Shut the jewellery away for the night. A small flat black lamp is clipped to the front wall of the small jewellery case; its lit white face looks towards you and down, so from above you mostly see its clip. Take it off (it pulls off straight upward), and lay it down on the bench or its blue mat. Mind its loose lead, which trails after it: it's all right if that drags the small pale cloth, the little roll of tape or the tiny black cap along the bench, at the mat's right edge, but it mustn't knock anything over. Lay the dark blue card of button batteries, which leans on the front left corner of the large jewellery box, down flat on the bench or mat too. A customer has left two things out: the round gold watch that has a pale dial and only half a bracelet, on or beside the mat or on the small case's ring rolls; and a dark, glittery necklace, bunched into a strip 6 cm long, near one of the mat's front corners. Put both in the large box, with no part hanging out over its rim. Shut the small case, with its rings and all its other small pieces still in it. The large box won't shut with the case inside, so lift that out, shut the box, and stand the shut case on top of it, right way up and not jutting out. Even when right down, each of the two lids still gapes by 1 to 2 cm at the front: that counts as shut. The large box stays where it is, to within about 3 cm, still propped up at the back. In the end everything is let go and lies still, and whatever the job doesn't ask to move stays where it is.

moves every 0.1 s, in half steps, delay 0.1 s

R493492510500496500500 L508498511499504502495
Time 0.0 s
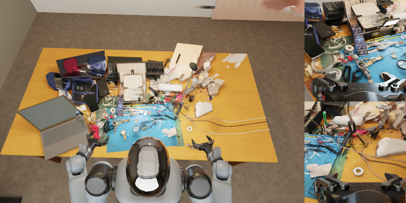C563 R584798337480561577597504523103e579750191 L421798342525559577595500470104e429762199

R482486520498492499500 L515496522496508503495
R463466543499484497500 L531490548493516505485e398510549
R446452562499478497500e609506564 L541488568492522507487e274424568
R438444573499476497500e633498586 L548490576491526509479e229362612
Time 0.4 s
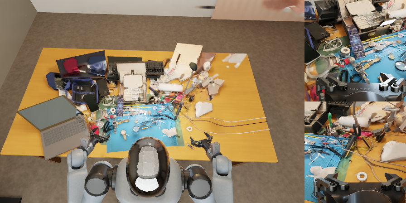C563 R579794343474562574595504530103e589751197 L425796349529562573593500463093e413760207

R436448572497474496500 L548504567485528510485
R434450571497476496500 L548500571485528510479
R437462566494480494500 L543492580487526511485e381390690
R430472562490486493500e623394663 L540490581489526512479e412356700
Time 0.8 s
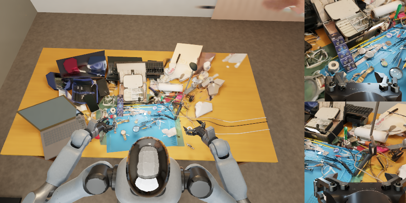C563 R566783358463564568589504545103e620740221 L437795364539570560583501445069e371733238

R427476563490492493500 L537490582490526510485
R421484557489498492489 L531492581490526510478
R423488558487504491489e503160775 L522498585490526515485e563282712
R437506557477516483483e431196777 L532506579495532513481e571390662
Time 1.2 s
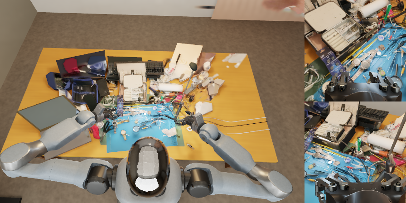C563 R548777370460568561587506549097e637710260 L447792379546576546571500429044e364693280

R408514561475518484489e383294766 L536508567500534509488
R383514557477514488485e366386725 L527514556503536506490
R392510553482512490490 L527512556509538505495
R406504556481514492486 L522522548510540503494
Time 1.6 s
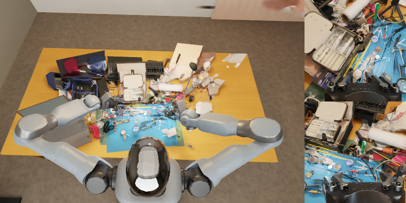C563 R531779381475581553593506536079e618670306 L455793391553579533548504413028e377679306

R404500559481514492490 L524522545513544500500
R406498565484516491485 L517524539513542500495
R404498564483516493490e394524586 L518522537512540502500
R407500563483516493485e405546578 L513516530511528501500
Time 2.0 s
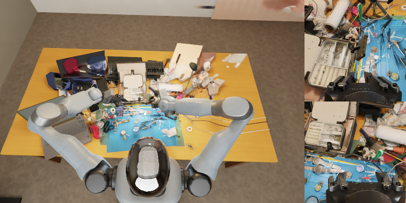C563 R514780390484589543597505526065e595666326 L460797398561576522521511403023e384681319

R405502562484518496490 L505510523506518501500e511522522
R408508557487514495488 L501506510502508501500e502516508
R415516552489512496493e435624560 L502500508
R424532536491510500500e442608544
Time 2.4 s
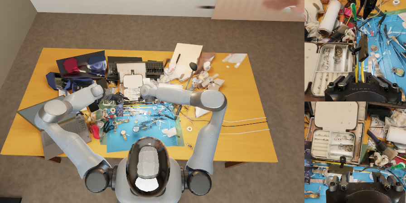C563 R493782402495594533599500514048e575680342 L462800402563576517506516402021e388685324

R431540526496506503500
R455532516
R472520510e484552509
R490508506e499542506
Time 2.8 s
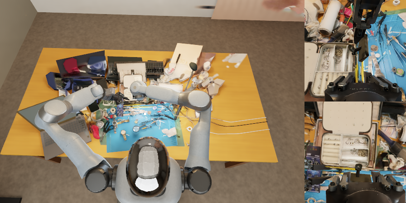C563 R482788406496595530599501511046e565694348 L462800402563576517506516402021e388685324

R493506496
hold
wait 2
R500508504 L505502507
R501516507 L509506512
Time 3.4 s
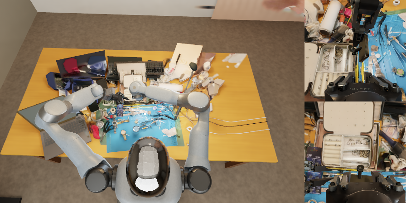C563 R481789407496595530599501511046e565700348 L463800402563576517506516402021e389685325

R499536511e499552502 L519518519500500500494
R500552513500502500500e496568503 L527528526500500500494
R498556508496504503492 L530534521
R496542511497502501492 L526534514
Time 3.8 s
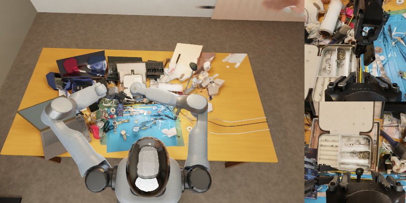C563 R481795409496595531599501510046e564707349 L467803406563576516506516402017e392687329

R497526510500502500490 L519530506
R500518504500500500494 L516522504
R499510502500500500463e501518498 L509514505
R500506500500500500465e501516498 L507508504
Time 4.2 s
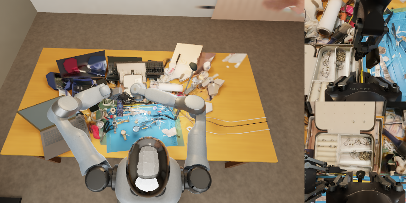C563 R481801411496595530600502509029e563711349 L472809408563576517506516402016e396691333

R498504499500500500478 L504504502500500500484
R500502500500500500482 L502502501500500500484
R500502500500500500482 L500502500500500500492
R501502498500500500482
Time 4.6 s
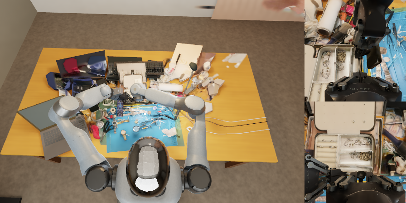C563 R480802411496595530600502509019e563713349 L472810408563576517506516402003e397692334

R501502498
hold
R499502497
R499500497 L498502499
R499496497
R499492497
R499488497
R499486497
R496482498
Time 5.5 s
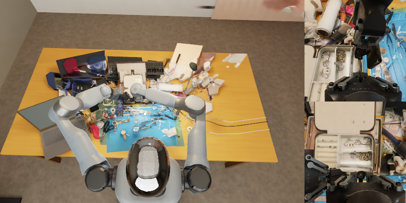C563 R481801411496595530600501508019e563713349 L473810408563576516506516402003e397692334

R496480498 L495502502
R494474499 L495502502
R494470499 L493502501
R498460495 L495502502502498501514
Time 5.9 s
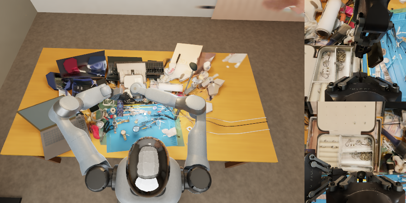C563 R481799410496595530600501509019e564711349 L473810408564575516506516402003e397692334

R500448487 L495502502502500501511
R505448462 L492490498500500500508
R509456437504496502490 L495480497
R511474429513486505490 L485462494
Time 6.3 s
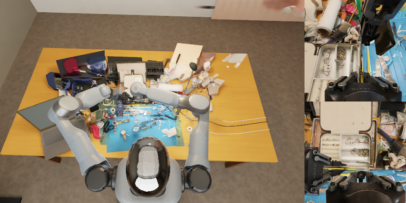C563 R482791404496595530600501508019e568708348 L471810408563576517507517402013e396691333

R512486432520480509490 L481448489501498498500
R516502429524476511490 L474456488499484497507
R516510429530474512490 L477472480497472496507
R518516425530472512490 L477488471497462494512
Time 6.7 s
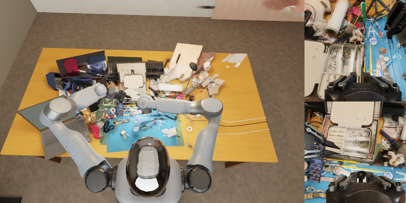C563 R485788394487590542598505519019e582707344 L466802408562576521512517402014e391687328

R516518424527470513490 L480492469495456493509
R519516428529472514490 L481496464495454493513
R520518426530472512490e567502457 L484494466498454492510e448518437
R518520425528472511490e559496459 L484496466495456493514e452524442
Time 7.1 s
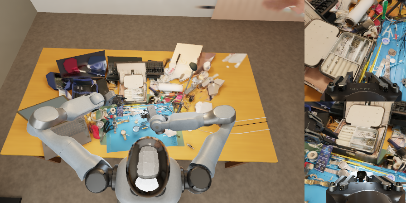C563 R490791380467573560591507542019e601712334 L458801404552574541549513414030e380686315

R521516432528472511490 L486494467496456491510
R523518433527474513490 L484494471498454492513
R526522432527476513490 L484494471497454494509
R524526435526476512490e529504472 L487496474497456494514
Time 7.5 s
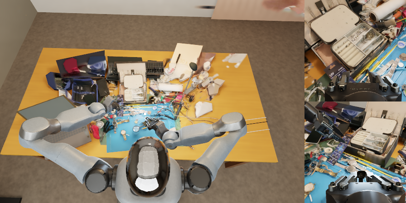C563 R493793369450556566581503559019e612714326 L451801400540574554574509434044e372690305

R523532442524478511490e512502486 L485504474495456493510
R522540455521484507490 L483514477495454493512
R522552460516488504490 L483518482497454494507
R512562470508494502490e472534521 L488528484497458494509
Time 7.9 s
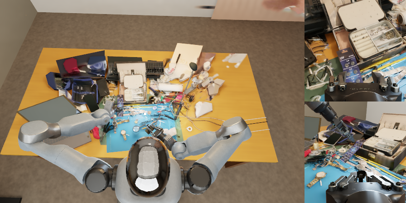C563 R496798356435538566570497571019e616717321 L445802396521574564593504464059e370694303

R509572480e456536535 L490536490497458494506
R499550486 L493530492497470496506
R502536492 L498518495499482497500
R500514500e480504516 L500506500501492498500
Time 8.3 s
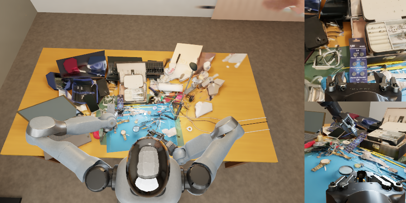C563 R498811350433535565568496573019e611725325 L441809394504575566600500494068e374697310

Re485496515
R497496505 L503496504
R500496504 L504496502
R500496504 L504496502
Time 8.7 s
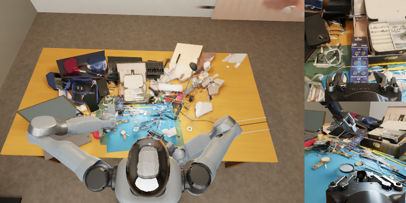C563 R498812350433535565568496573019e609725326 L441810394503575566600500496069e374698311

R500498504 L504498502
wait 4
R499504502 L503506504
R499510502 L502512508500498500500
R500522500 L498526520500496500500
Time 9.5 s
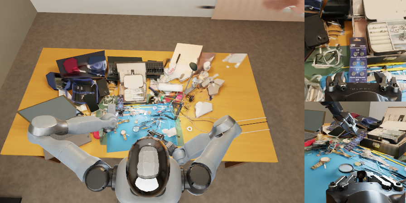C563 R498813350433535565568495573019e608726327 L442810395503575566600499496069e375698313

R499530502e472514519 L498536529497494501500
R499528502e470510522 L496536528497494501495
R500522500 L496528528500498500495
R503516499 L493522517500498500493
